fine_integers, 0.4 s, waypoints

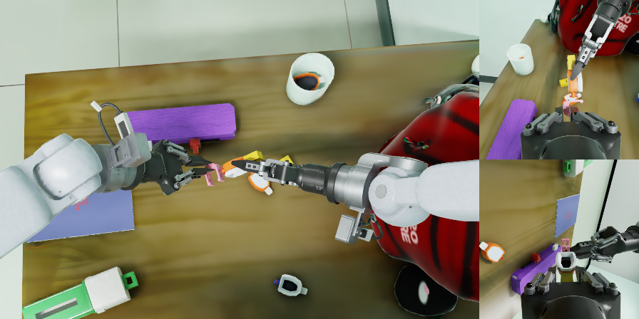R 426 14 155, 37 83 -41, -11 48 87, 33. L 433 71 134, 14 -69 -71, -98 -19 -1, 11. Camera 121 43 1229, 28 -2 -96, -9 -100 0
42639,1353,15518,1362,23582,14294,3266,43265,7053,13383,19440,-16136,8194,1102

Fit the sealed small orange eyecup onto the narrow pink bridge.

42342,2132,15037,1394,23489,14258,0,43282,7064,13378,19439,-16116,8178,0
